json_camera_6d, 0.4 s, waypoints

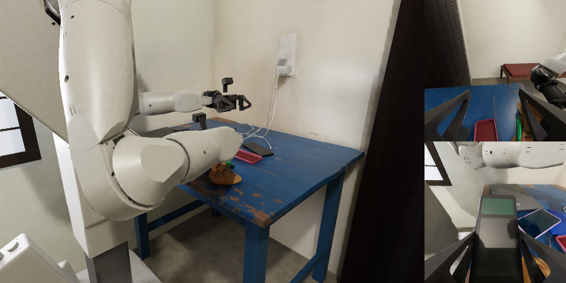R -77 9 945, -60 5 80, 78 -22 59, 75. L 114 -144 1013, 59 24 -77, -81 17 -56, 89. Camera 411, 0 -95 -31
{"right": {"position": [-0.077, 0.009, 0.945], "rotation": [-0.210, -0.973, -0.094, 0.776, -0.225, 0.590], "gripper": 0.075}, "left": {"position": [0.114, -0.144, 1.013], "rotation": [0.010, -0.955, -0.295, -0.809, 0.165, -0.565], "gripper": 0.089}}

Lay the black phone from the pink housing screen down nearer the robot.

{"right": {"position": [-0.133, 0.055, 0.988], "rotation": [-0.467, -0.853, 0.232, 0.725, -0.219, 0.653], "gripper": 0.035}, "left": {"position": [0.150, -0.073, 1.021], "rotation": [0.316, -0.746, -0.586, -0.750, 0.182, -0.636], "gripper": 0.090}}
